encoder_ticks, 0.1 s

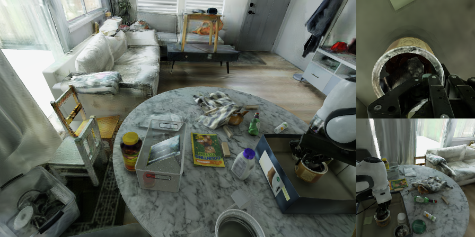R joints -12 3 -11 -149 0 153 46, 398 -178 76, -2 -1 -100, 94 34 -2, 9. Camera 366 465 595, 61 -49 -63, -60 -80 5
1913,2080,1918,349,2043,3791,2576,9

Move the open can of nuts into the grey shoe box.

1908,2114,1924,365,2081,3811,2535,0
